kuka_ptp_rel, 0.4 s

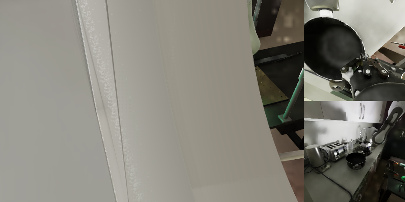R joints 1 12 10 -144 -3 158 -113, 459 90 97, 2 2 -100, -81 -59 -3, 5. Camera 782 1022 1162, -24 -67 -70, -94 33 0

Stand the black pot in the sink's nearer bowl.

PTP_REL {A1 -0.55, A2 -2.30, A3 0.70, A4 -0.44, A5 1.71, A6 -1.37, A7 -1.24}
GRIP(0.4)
